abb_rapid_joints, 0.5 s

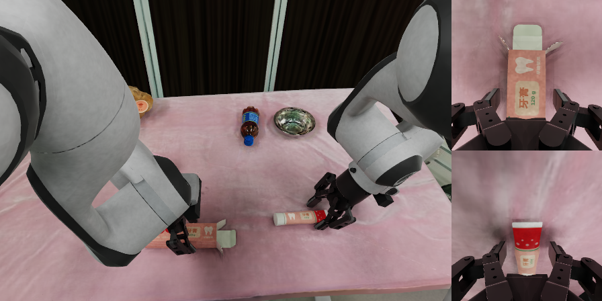R joints 4 19 -15 -141 52 136 -18, 414 -257 21, -7 50 -87, -99 -13 0, 56. L joints -25 11 -4 -153 -70 163 83, 356 55 26, 0 -34 -94, -100 -1 0, 70. Camera -12 -18 725, 67 -1 -74, 0 -100 1
T_ROB_R: MoveAbsJ [3.9,18.8,-14.5,-141.2,51.8,136.0,-18.1], vmax, fine, tool0;
T_ROB_R: g_MoveTo 56.0;
T_ROB_L: MoveAbsJ [-24.8,11.4,-4.4,-152.7,-69.7,162.7,82.9], vmax, fine, tool0;
T_ROB_L: g_MoveTo 70.3;

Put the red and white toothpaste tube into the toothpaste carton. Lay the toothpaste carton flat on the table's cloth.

T_ROB_R: MoveAbsJ [3.9,18.4,-14.5,-141.5,51.6,136.0,-17.8], vmax, fine, tool0;
T_ROB_R: g_MoveTo 16.2;
T_ROB_L: MoveAbsJ [-24.6,11.4,-4.5,-152.6,-70.2,162.7,83.3], vmax, fine, tool0;
T_ROB_L: g_MoveTo 30.4;
